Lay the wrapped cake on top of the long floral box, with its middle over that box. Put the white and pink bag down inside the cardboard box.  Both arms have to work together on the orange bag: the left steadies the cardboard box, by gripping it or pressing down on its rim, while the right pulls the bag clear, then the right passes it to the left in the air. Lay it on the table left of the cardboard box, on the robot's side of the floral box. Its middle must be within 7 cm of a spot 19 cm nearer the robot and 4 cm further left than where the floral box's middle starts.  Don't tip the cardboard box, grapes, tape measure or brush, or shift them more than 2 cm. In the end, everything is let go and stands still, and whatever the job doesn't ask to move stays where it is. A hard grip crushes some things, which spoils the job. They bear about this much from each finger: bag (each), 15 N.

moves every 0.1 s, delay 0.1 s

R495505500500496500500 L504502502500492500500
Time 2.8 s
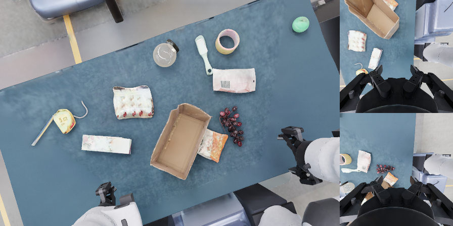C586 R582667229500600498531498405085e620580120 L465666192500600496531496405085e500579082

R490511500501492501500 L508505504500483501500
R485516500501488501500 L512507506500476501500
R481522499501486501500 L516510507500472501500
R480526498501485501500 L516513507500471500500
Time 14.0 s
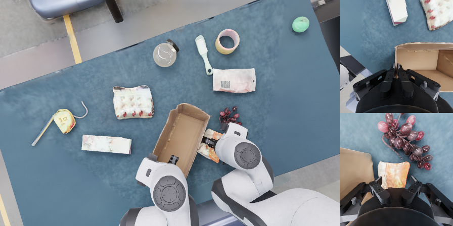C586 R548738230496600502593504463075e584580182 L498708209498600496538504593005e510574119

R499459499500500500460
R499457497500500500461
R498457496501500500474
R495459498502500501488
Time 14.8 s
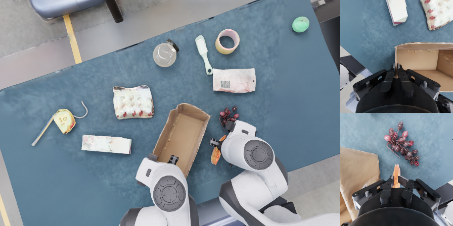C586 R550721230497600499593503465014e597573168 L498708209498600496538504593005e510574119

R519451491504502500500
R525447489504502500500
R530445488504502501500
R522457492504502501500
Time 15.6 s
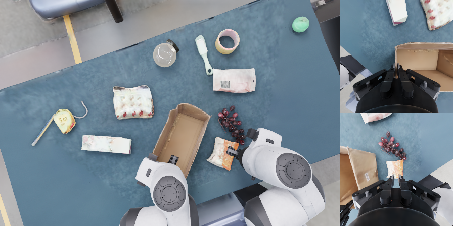C586 R559704224496600499593503464014e616572147 L498708209498600496538504593005e510574119

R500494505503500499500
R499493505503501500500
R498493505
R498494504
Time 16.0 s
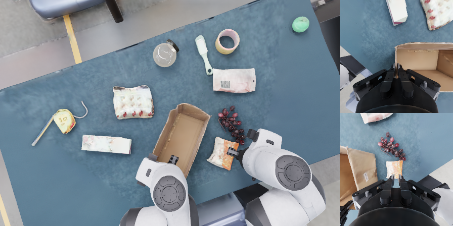C586 R560703224497600501593503464014e616572146 L498708209498600496538504593005e510574119

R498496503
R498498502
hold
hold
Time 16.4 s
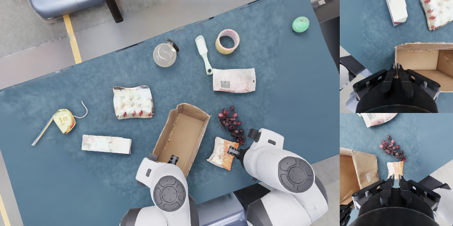C586 R560702225497600502593504463014e617572145 L498708209498600496538504593005e510574119

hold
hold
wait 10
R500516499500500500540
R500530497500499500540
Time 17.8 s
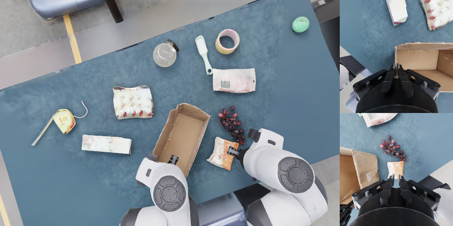C586 R559702225496600503593504464015e617572146 L498708209498600496538504593005e510574119

R501544495499498500540
R502553492499498500540
R502542493498498500540
R502538494498498500533
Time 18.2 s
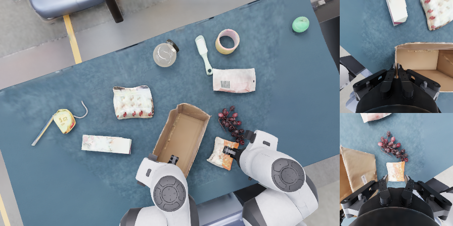C586 R559711225496600504593505464058e612571153 L498708209498600496538504593005e510574119

R501533496498498500521
R501529496499498501510
R501522496
R502520496
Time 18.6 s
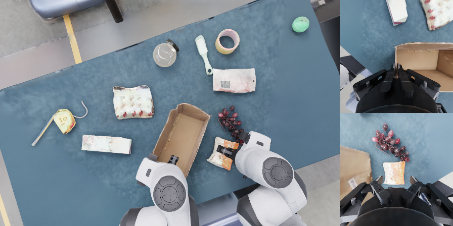C586 R559721224496600503593505465085e604572162 L498708209498600496538504593005e510574119

R502518497
R502516497499497501500
R502515497499497501500
R502514497
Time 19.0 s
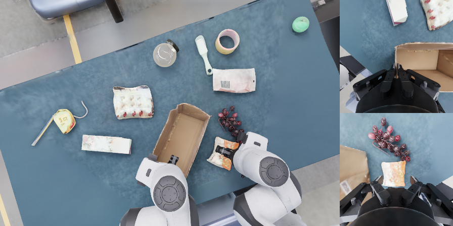C586 R559725223496600503594505465085e600573167 L498708209498600496538504593005e510574119

R502513498
R502513498
R503512498
R502510499
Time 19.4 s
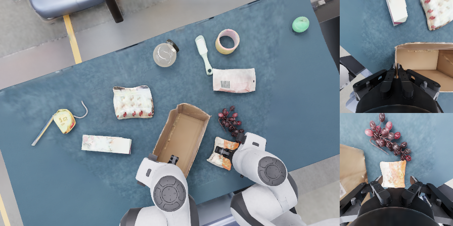C586 R559729222496600503594505466085e597573169 L498708209498600496538504593005e510574119

R502507499
R501504500
R501502500
hold
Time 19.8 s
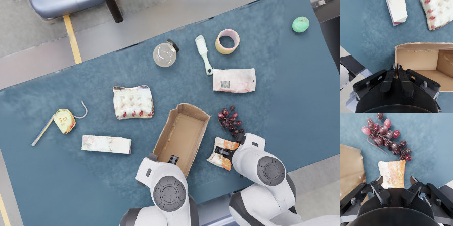C586 R560730222496600502594505466085e595574171 L498708209498600496538504593005e510574119

hold
hold
hold
hold
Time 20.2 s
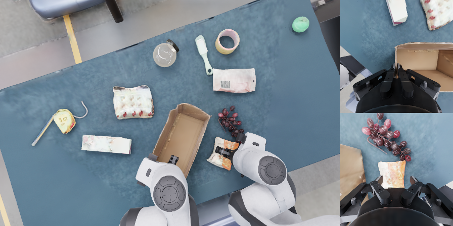C586 R560730222495600502594505467085e595574171 L498708209498600496538504593005e510574119

hold
hold
hold
hold
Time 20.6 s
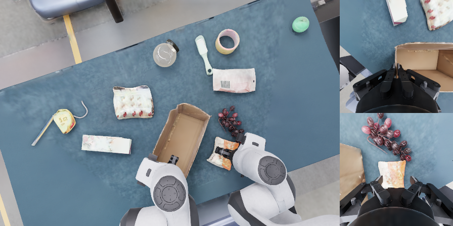C586 R560731222495600502594505467085e595574171 L498708209498600496538504593005e510574119

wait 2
R498506502
R497511503
R496514503500501498500
R496514503
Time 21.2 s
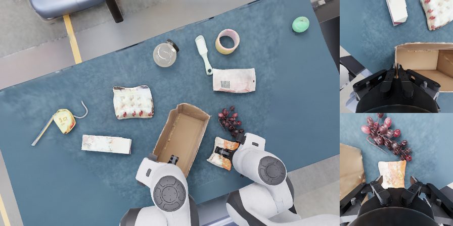C586 R559732222495600502594506467085e593575172 L498708209498600496538504593005e510574119

R497513503
R497512503
R498509502
R497507502
